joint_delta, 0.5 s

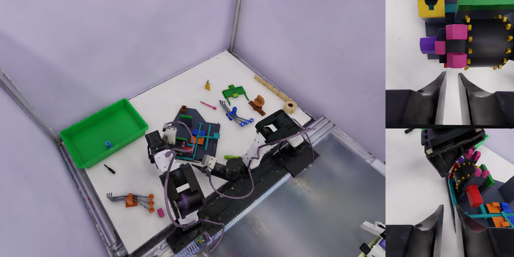R joints 81 123 48 74 50 -19, 205 129 83, 86 51 -4, 50 -80 32, 16. L joints -11 86 46 -18 22 31, 312 197 55, 40 -46 -80, -75 -67 1, 20. Camera -167 411 1055, 45 -33 -83, -60 -80 0

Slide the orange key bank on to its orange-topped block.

R500500500500500500499 L559425537378491469501
